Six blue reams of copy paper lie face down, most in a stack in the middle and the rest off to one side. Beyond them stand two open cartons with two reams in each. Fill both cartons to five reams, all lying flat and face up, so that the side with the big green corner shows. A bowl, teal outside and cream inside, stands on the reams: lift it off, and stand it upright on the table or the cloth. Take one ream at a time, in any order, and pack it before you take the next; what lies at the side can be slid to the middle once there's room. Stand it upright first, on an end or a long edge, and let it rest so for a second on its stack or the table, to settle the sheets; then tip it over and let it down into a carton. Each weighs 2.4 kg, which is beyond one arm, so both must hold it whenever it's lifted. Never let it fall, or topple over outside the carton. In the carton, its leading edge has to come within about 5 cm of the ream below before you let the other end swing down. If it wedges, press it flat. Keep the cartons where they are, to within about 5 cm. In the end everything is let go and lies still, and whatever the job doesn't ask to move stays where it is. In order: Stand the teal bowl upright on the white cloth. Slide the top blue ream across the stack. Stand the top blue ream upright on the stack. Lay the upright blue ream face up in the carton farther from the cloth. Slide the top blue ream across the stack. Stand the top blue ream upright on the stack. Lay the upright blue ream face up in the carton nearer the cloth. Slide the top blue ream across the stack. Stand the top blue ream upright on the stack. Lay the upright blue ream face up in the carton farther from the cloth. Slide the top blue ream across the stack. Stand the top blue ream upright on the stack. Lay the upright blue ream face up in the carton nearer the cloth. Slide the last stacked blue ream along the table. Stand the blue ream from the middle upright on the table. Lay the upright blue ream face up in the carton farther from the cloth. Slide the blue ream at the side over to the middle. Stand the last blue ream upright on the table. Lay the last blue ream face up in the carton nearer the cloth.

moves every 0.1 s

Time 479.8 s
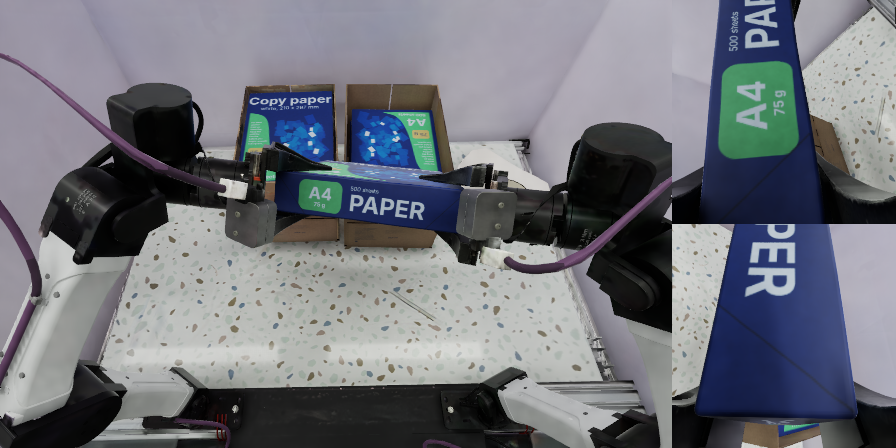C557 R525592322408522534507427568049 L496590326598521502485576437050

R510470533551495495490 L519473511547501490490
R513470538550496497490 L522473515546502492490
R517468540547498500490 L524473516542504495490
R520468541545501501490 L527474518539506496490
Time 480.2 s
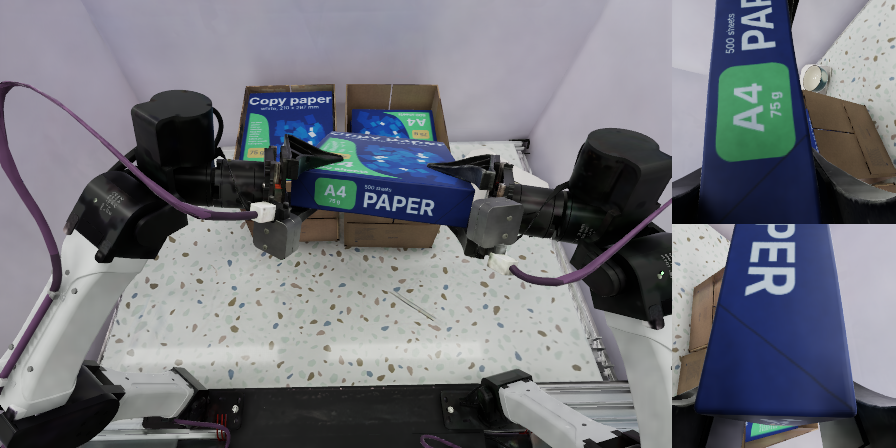C557 R529595330407514534507417555049 L501592332597523509484586452050

R523466541541503501490 L530475517535507497490
R524463539539505501490 L530474514532507498490
R525459537537506501490 L529473510530507497490
R523458535535506500490 L527475507528507498490
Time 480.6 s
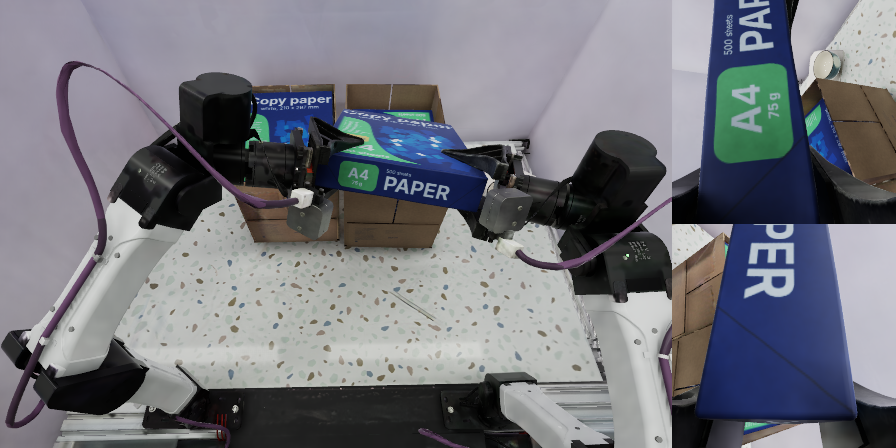C557 R535598340407506537513413547048 L507594342596527511479590461051

R518458529532505499490 L521476500524507497490
R517461528529506498490 L520480499521507497490
R517463526527507497490 L519484497519507497490
R518465525526509497490 L521486496517507498490
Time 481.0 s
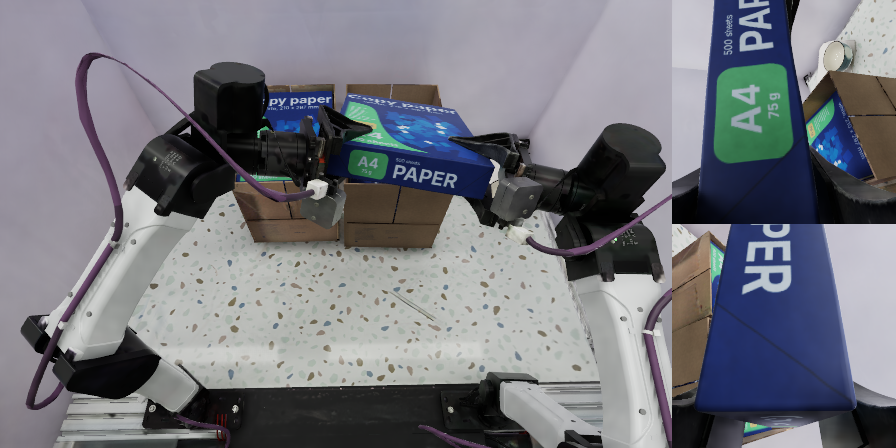C557 R538597345406501534515411544048 L510593346595527514479592466051

R518467525525510496490 L521488497517507498490
R516468523524511496490 L519489495516507498490
R513470520522511496490 L515490492514507498490
R510472517520510497490 L512490491512506498490
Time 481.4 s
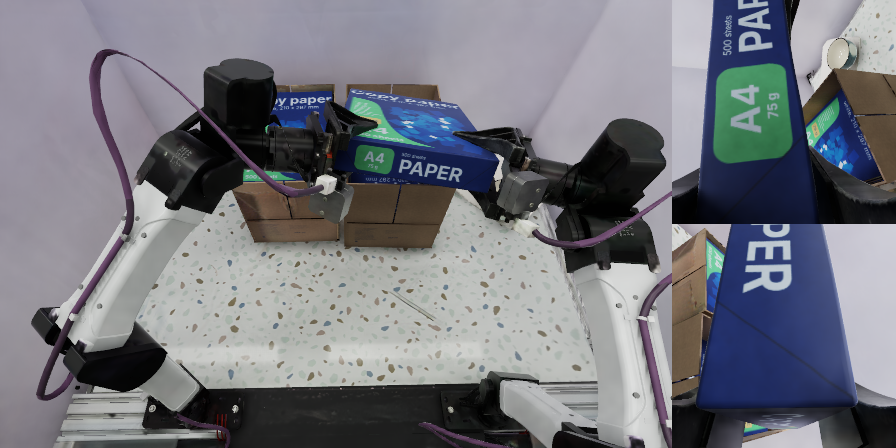C557 R540598348405500533515411543048 L512593348595527515479592467051

R509474515519510497490 L512491490510506498490
R509476514517510497490 L511491491509506498490
R509477514516510497490 L511492491508505498490
R508477513516510497490 L511491491508505498490
